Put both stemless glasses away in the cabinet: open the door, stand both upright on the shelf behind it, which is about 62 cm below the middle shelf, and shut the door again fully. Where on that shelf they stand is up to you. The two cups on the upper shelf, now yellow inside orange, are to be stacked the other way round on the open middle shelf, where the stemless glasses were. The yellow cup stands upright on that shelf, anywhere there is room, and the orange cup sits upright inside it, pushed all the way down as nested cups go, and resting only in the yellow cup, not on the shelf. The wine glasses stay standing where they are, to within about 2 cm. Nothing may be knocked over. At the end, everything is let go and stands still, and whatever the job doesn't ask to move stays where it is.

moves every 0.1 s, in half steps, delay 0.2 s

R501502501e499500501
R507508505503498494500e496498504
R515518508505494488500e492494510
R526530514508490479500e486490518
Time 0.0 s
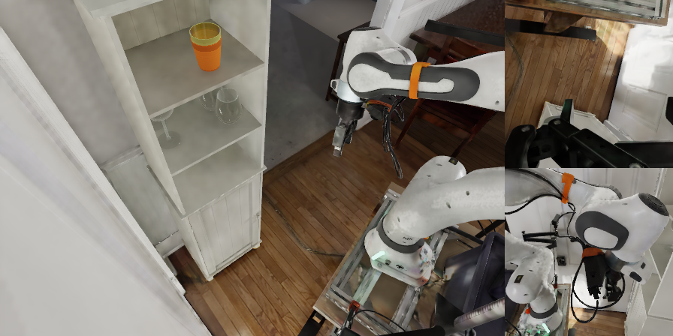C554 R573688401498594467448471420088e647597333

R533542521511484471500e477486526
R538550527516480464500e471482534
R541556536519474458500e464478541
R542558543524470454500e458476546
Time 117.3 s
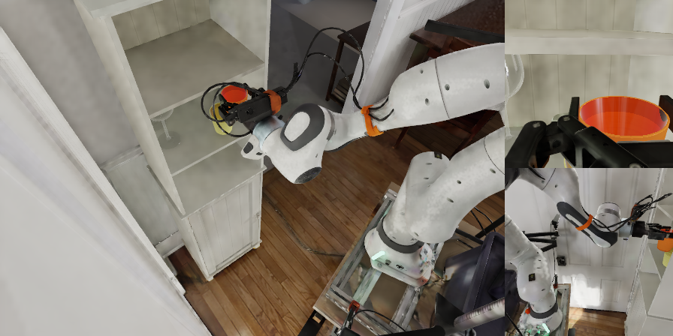C554 R488646426446500584584496554077e624589350

R446496530503492506490
R449496527503494506490
R452496524501494507490
R452496524501492507490
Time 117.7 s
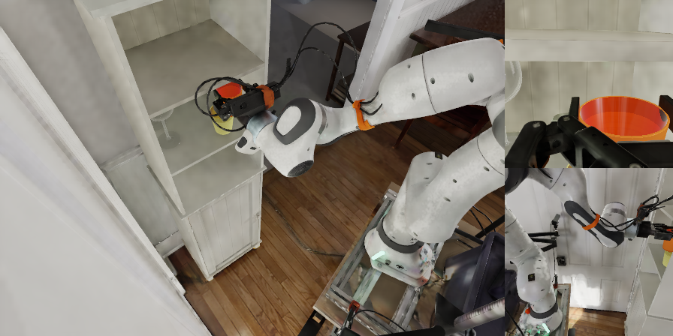C554 R484646430446500584584496554077e619589352

R452496524501492507490
R455496522503492506490
R458496516503494506490
R461496511503492506490
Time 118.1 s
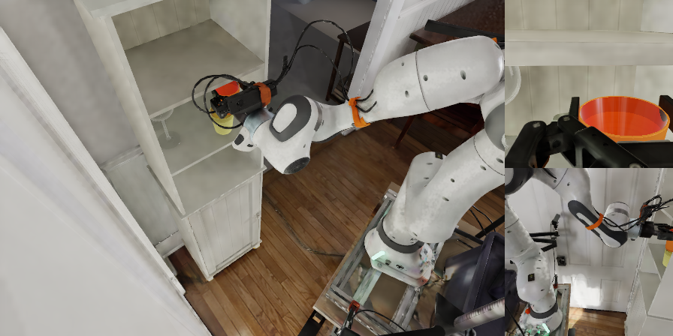C554 R482646433446500584584497554077e617589353

R464496508503492506490
R467494508501492507490
R467494508501494507490
R470496508501494504490
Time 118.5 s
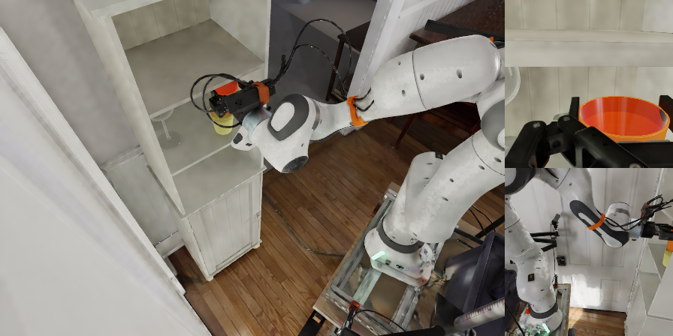C554 R481646433446500584584496554077e615589353

R477500507
R484502503
R496500501
hold
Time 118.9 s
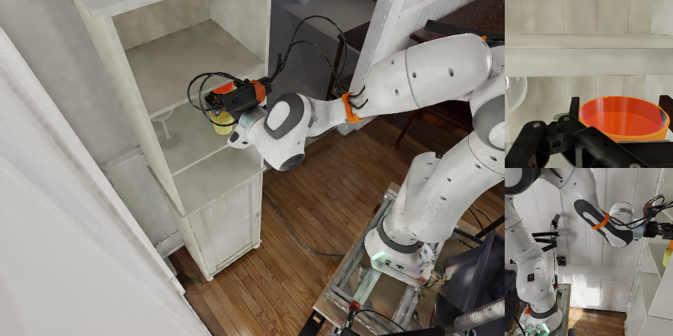C554 R477646434443498582582498556077e613589354

R504496496
R507496496
R507496496
R507496496
R507496496
R507496496
R507496496
R507496496
R507498496
R506500497
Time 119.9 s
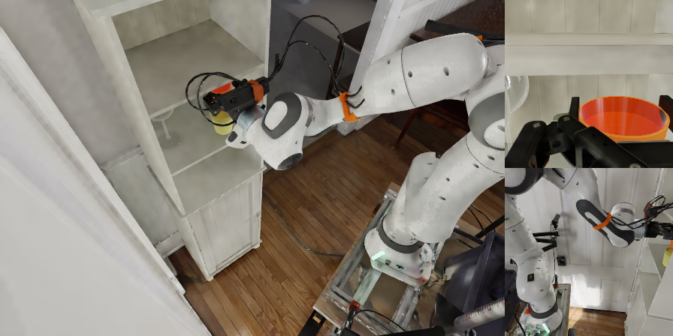C554 R476646435443498582582498557077e612589355

R506502497
R504502499
R504502499
hold
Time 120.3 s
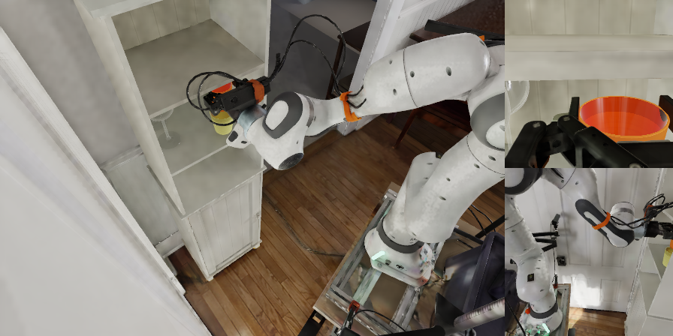C554 R477645435443498582582498557077e612589355

hold
hold
hold
hold
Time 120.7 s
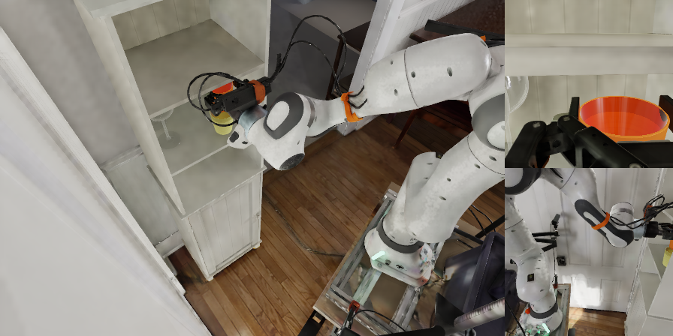C554 R477646434443498582582498557077e613589355

R498516504
R495534507
R495554507
R494572508
R490582509
R487590509
R483584508
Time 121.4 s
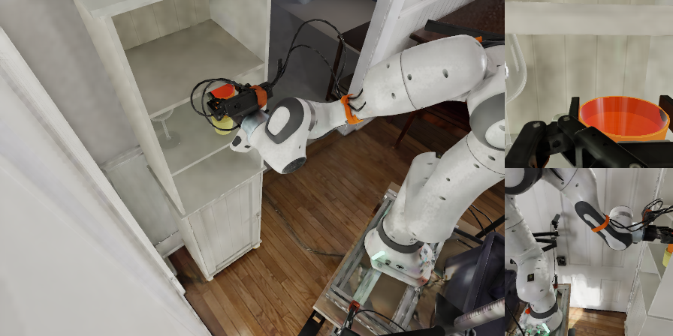C554 R479651434443499582582497557077e611589355

R481574503
R480562502
R482554500
R483538499
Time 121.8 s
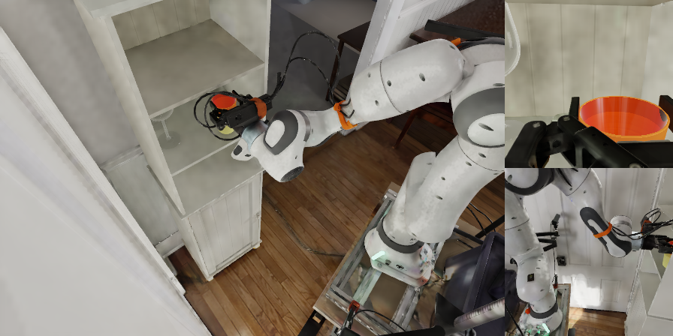C554 R479662435443500582582497557077e606589357

R486526499
R486516499
R487512498
R487512498
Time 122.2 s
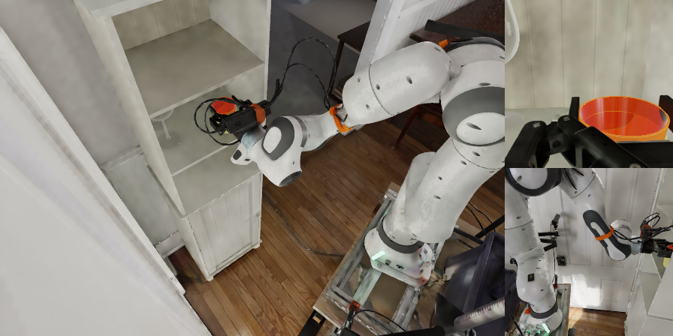C554 R479666436443499582582497557077e602590358

R487512498
R487510498500500503514
R489510499500500503511
R490510501499500501511
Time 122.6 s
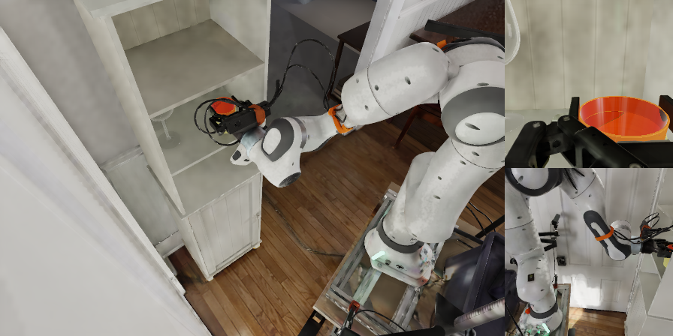C554 R478666435443498582582498557077e602590358

R491508502499500499506
R493500504
R496492504
R497490503
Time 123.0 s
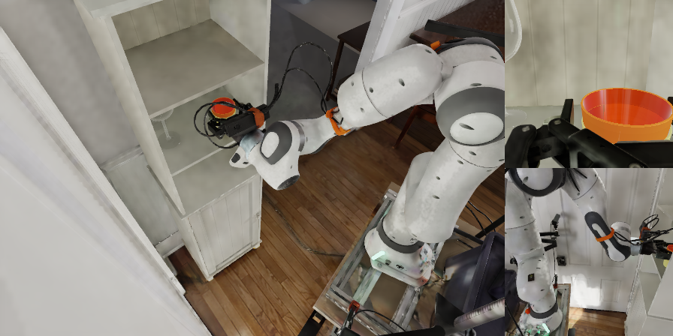C554 R477669435443499582582498557087e600591359

R500494503
R501496501
R504500502
R504500502
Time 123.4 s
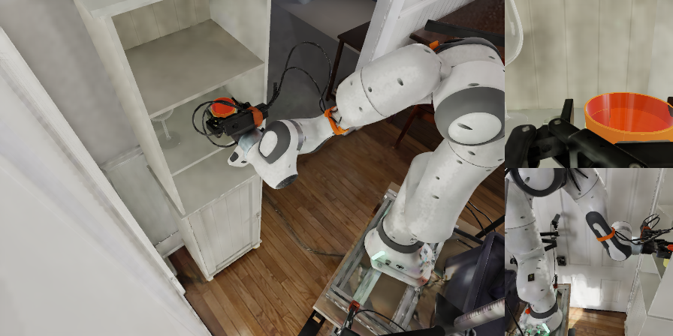C554 R476668435443498582582499557087e599591359

R509480495
R513462488
R527456467
R541454450
R559464428
R577478415
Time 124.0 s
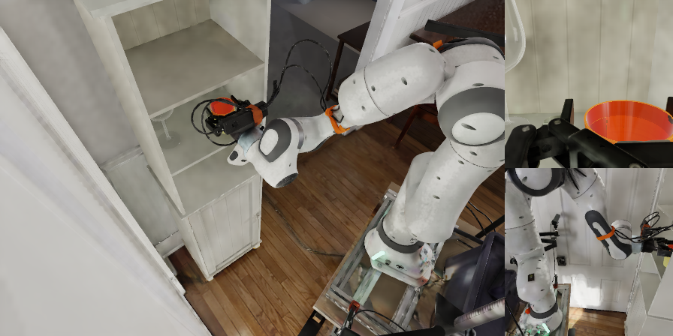C554 R476664434443497582582498557087e601590358

R584488414
R573492437
R568490450
R563490459500506500500
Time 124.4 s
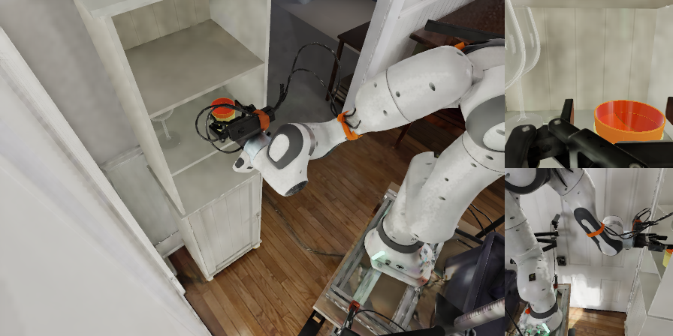C554 R481661424441498581581498559087e609589354

R558492463500508500500
R556492463500508500500
R551492467500506500500
R548492473500506500500
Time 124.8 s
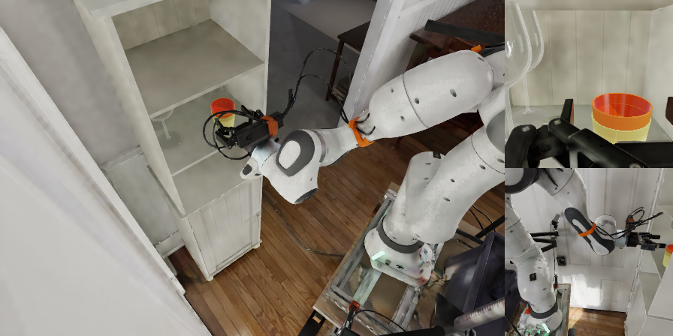C554 R485661418441499581581498559087e615589352

R548492478500506500500
R548492478500506500500
R545492478501506499500
R545492478501506499500
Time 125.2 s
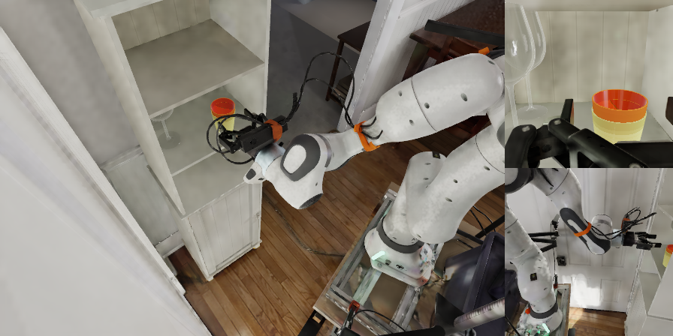C554 R487661415441499581581499559087e619589350

R542492484503506500500
R539492489501508501500
R534494493500508500500
R533494495500506500500
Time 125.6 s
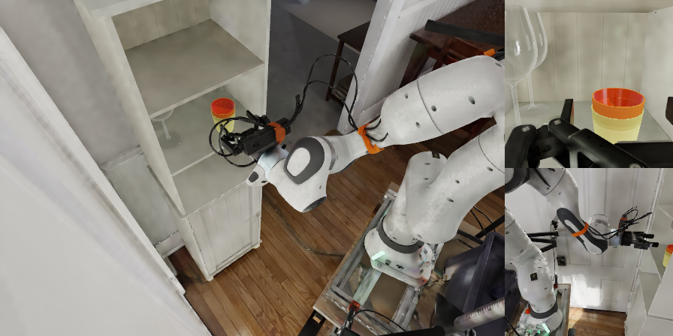C554 R489660413441498581581498559087e621589350

R532494493500506500500
R530494494
R527494494
R520494495
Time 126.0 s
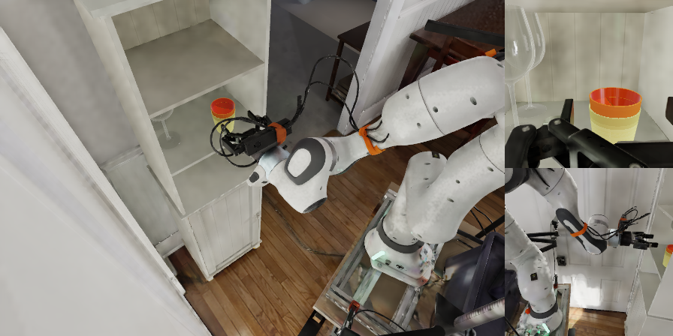C554 R490660412442498581581498558087e621589349

R513496496
R506498500
hold
R496502501
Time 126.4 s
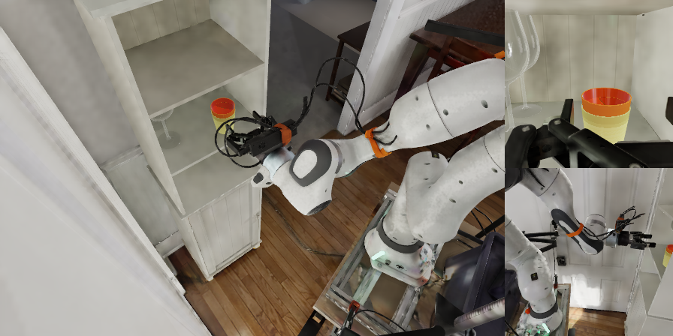C554 R494659412443498582582498557087e625589349

R493502501
R493502501
R493502501
R493502501
R493502501
R493502501
R493502501
R493502501
R493502501
R493504501
R494504503
R496504501
R496504501
hold
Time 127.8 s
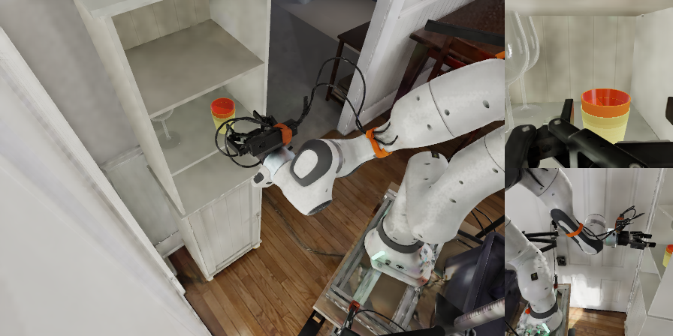C554 R493659412443498582582498557087e625589348

hold
hold
hold
hold
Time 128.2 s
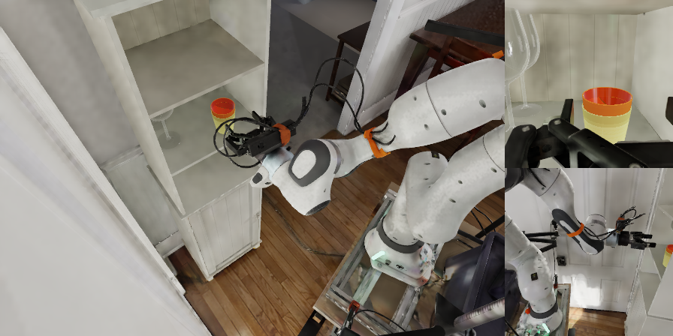C554 R493660412443498582582498557087e624589349

done
